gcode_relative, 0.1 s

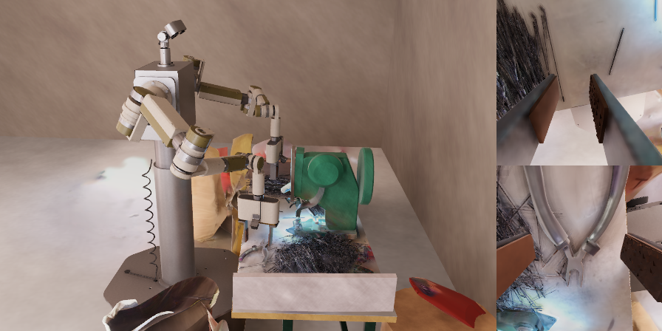R 398 -318 55, 0 0 -100, -97 23 0, 84. L 431 137 134, -1 1 -100, -21 -98 -1, 30. Camera 522 -1837 901, -10 93 -34, 99 11 0

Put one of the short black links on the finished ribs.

T1 G91 G1 X0.2 Y-0.9 Z0.8
T2 G91 G1 X0.9 Y-19.9 Z-18.5 A-0.4 B-0.2 C-1.8 S28.8
